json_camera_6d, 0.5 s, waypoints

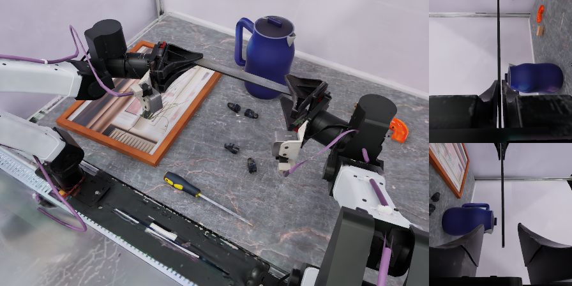R 145 -102 665, -75 -50 42, -1 -64 -77, 57. L -38 -184 728, 99 8 -7, 0 64 77, 5. Camera 716, 0 -62 -78
{"right": {"position": [0.145, -0.102, 0.665], "rotation": [-0.657, 0.584, -0.478, -0.005, -0.637, -0.771], "gripper": 0.057}, "left": {"position": [-0.038, -0.184, 0.728], "rotation": [-0.112, 0.762, -0.638, 0.002, 0.642, 0.766], "gripper": 0.005}}

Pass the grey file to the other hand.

{"right": {"position": [0.144, -0.104, 0.665], "rotation": [-0.656, 0.584, -0.479, -0.006, -0.638, -0.770], "gripper": 0.018}, "left": {"position": [-0.038, -0.184, 0.728], "rotation": [-0.111, 0.765, -0.635, 0.008, 0.639, 0.769], "gripper": 0.000}}
